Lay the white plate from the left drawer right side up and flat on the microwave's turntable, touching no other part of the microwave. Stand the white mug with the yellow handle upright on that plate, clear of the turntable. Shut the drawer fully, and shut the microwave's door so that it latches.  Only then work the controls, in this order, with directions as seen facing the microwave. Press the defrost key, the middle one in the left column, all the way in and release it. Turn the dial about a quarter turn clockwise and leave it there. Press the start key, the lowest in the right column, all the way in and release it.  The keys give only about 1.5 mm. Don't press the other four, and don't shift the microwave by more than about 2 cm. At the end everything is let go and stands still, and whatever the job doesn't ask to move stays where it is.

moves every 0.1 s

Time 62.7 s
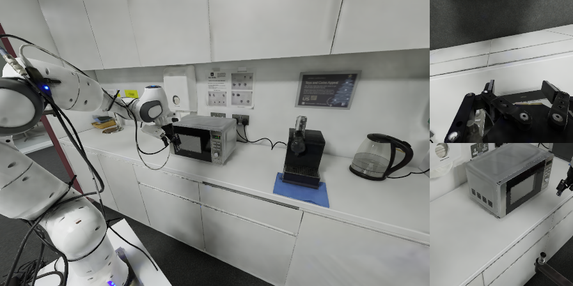C525 R436603451507598519419494558087e380517332

R482514508500491491500
R463528517500482483500
R447540524500475475500
R440547525500472472500
R440548524500472471500
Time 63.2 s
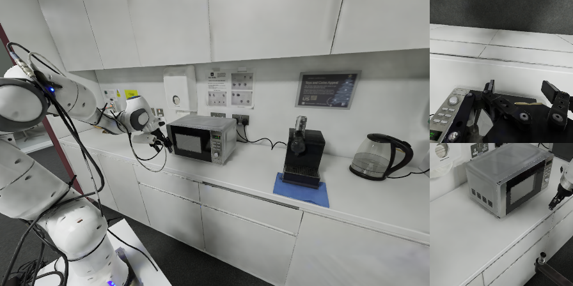C525 R420614459524594522408516535087e378518335

R443547524500472472500
R448548526501471472500
R454548527502471473500
R470536521502479482500
R476536520502480485500
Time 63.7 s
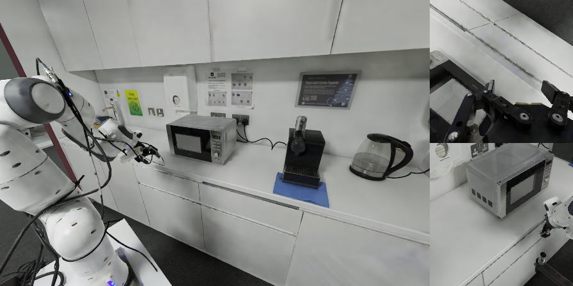C525 R400631467546582534413549501087e377518345

R485526518502484489500
R481531522502481487500
R483525521502484490500
R481534524502480487500
R487527522503485489500
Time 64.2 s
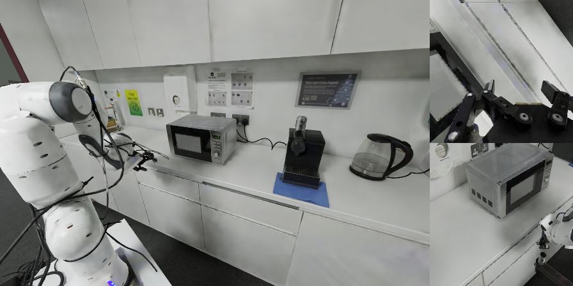C525 R393642471550573547425564481087e386521357

R482539527503479485500
R479550532503472480500
R474563536504466476500
R471573537503463476500
R472579537503462475500
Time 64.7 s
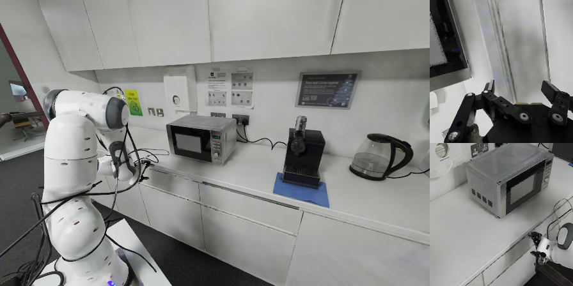C525 R386660480545556570461583459087e399530376

R480559529502474483500
R488537520501485491500
R495514515501494495500
R499498512502497497500
R500492509502498497500
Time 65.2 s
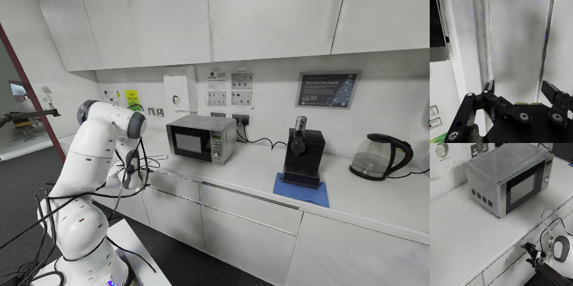C525 R382674485538552577476585454087e405541390

R501493506502498497500
R501495504502498497500
R502496502
R502497500
R501498499
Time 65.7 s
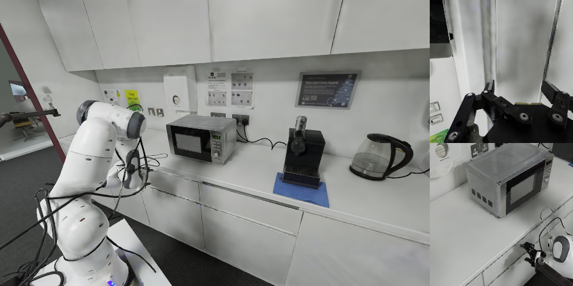C525 R382673486537550578479587455087e405541390

R501498499
R501499499
hold
R500500498
R500500498
R500500498
R500500498
R500500498
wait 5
R504506509
R509513518
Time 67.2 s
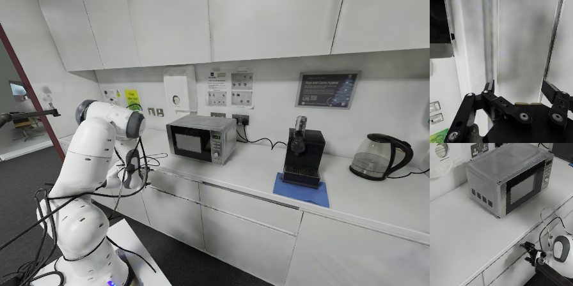C525 R382672487538549579480587455087e405541390

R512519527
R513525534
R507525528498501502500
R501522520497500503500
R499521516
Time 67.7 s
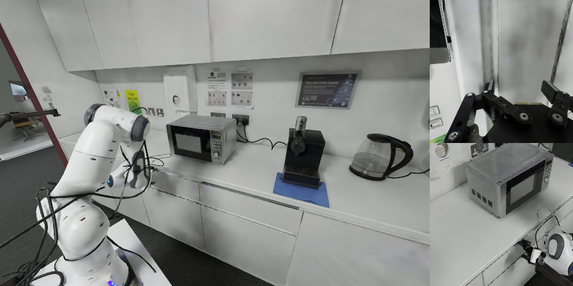C525 R387676493539548579479588456087e407546394

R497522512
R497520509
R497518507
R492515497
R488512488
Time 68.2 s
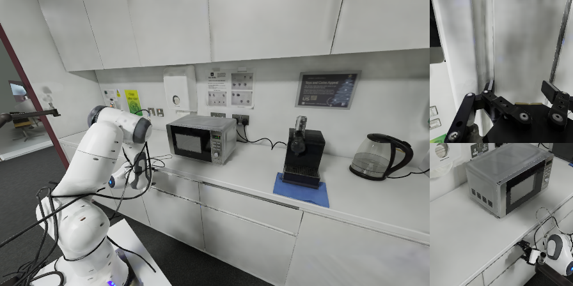C525 R387678494538549579479587456087e407547395

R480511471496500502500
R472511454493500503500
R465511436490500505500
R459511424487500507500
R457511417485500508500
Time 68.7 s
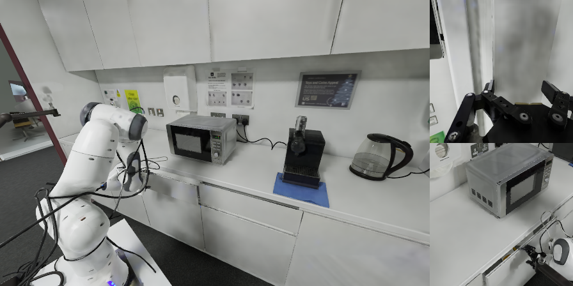C525 R379678481537554576478584451087e404543392

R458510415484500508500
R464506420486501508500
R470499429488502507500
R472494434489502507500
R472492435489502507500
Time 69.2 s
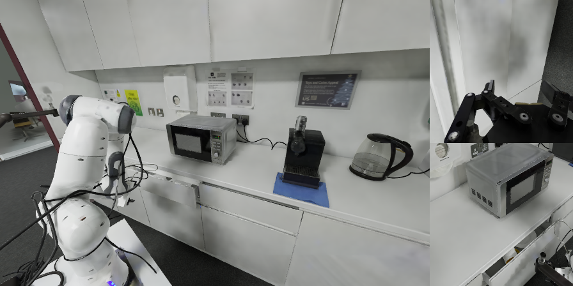C525 R367682455532568567473574438087e399536385

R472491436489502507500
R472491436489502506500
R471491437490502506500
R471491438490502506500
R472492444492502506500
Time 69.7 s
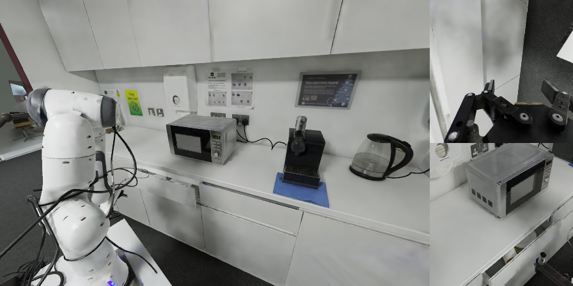C525 R355681428527579555468561427087e389527374

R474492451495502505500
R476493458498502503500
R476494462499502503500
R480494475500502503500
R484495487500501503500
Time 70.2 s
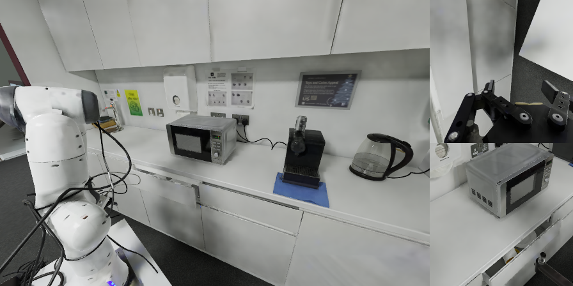C525 R350680413526581552467559426087e382523365

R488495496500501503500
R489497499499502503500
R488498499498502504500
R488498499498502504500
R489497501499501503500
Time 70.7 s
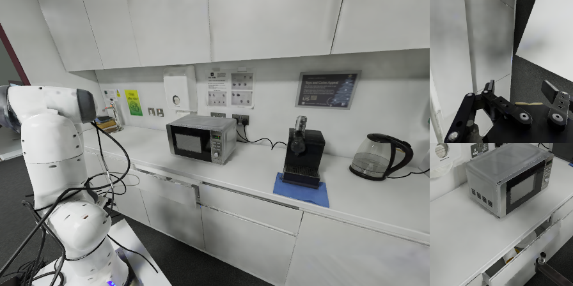C525 R349680412526582552466558426087e381523363

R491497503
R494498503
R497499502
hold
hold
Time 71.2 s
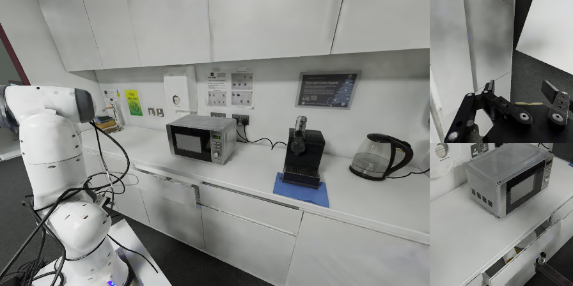C525 R347679413525582552465558426087e380522362

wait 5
R511498521
R521494542
R529491562
R534490572
R535491574
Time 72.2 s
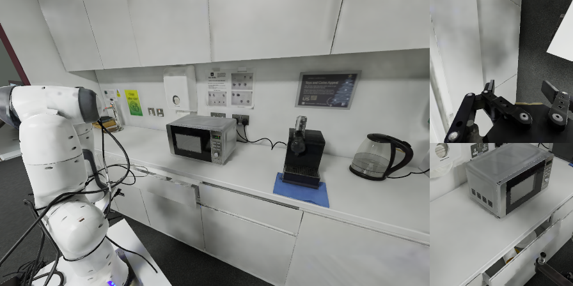C525 R355675430527581552463558427087e385523364

R533493572
R530495570499497501500
R529497570498497501500
R529499570498497501500
R530500571498497501500
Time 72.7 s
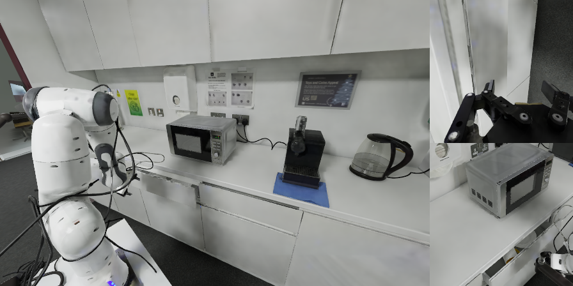C525 R368669457527581553464559428087e394526370

R530503569498497501500
R529505568497498501500
R521517551497498501500
R514528535497499501500
R507538521496499501500
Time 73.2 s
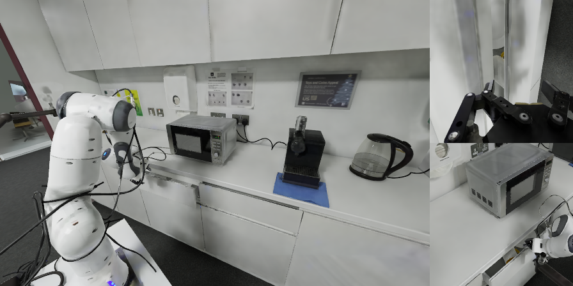C525 R378668477526581553463559428087e404532379

R505541516497498500500
R506542516498498499500
R507542517
R506534513
R504526508500499497500
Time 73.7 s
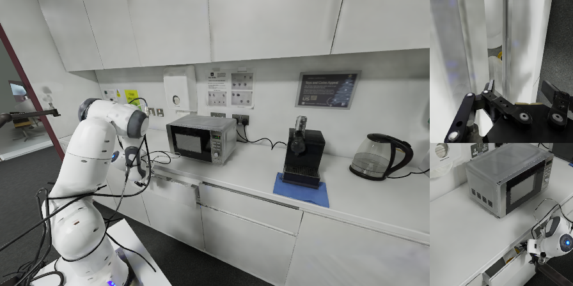C525 R380677482523583551462556426087e410539386

R499519497500499497500
R496515487500499496500
R492512477500500496500
R490511469500500496500
R487509457501501496500
